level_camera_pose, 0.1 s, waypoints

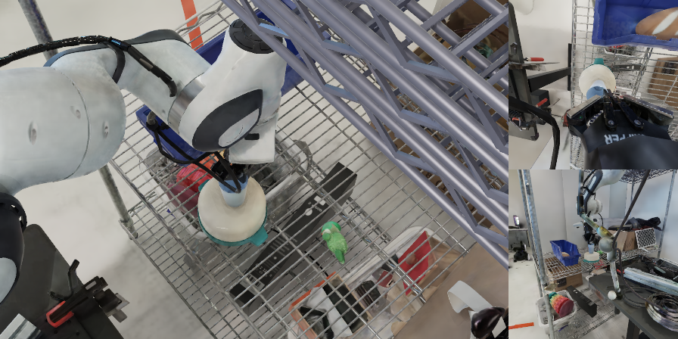R -20 1018 503, -7 100 -7, 66 10 74, 4. Camera 1140, 0 89 45, 100 0 0
R495754376493600493566510574004

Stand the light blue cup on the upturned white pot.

R495754375493599492566510574000
